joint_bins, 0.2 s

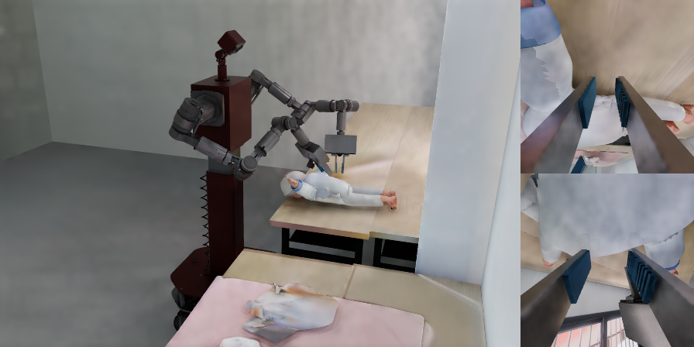R joints 150 -105 36 75 33 -82 19, 449 23 141, 41 46 -79, -75 67 0, 42. L joints -146 -89 130 -54 136 -90 46, 484 167 96, 6 -26 -97, 98 21 0, 22. Torso joints 94. Base. Camera 868 -2043 888, -31 89 -34, 94 33 0

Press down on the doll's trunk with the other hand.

129 131 123 129 132 131 132 138 129 128 128 128 128 129 128 72 128 128 128 128
